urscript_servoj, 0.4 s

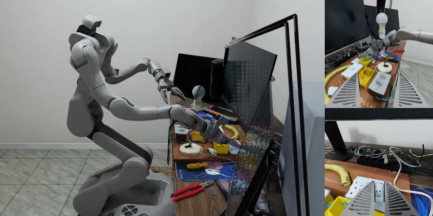R joints -43 -10 -11 -69 4 -35 22, 640 -130 54, 76 35 -54, 40 -91 -2, 24. L joints 92 32 -15 -142 -19 46 -51, 292 77 217, 50 -76 -42, -84 -55 -1, 104. Base. Camera 430 -1536 760, -12 93 -34, 99 13 0
servoj([-0.7527, -0.1803, -0.1917, -1.2023, 0.0672, -0.6183, 0.3755]) # right
rq_move(203) # right
servoj([1.6101, 0.5651, -0.2645, -2.4815, -0.3287, 0.8032, -0.8930]) # left
rq_move(35) # left
set_base([0.000, 0.000, 0.0000])

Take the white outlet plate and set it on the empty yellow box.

servoj([-0.7262, -0.1751, -0.1876, -1.1567, 0.0679, -0.5807, 0.3798]) # right
rq_move(244) # right
rq_move(33) # left
set_base([0.000, 0.000, -0.0007])
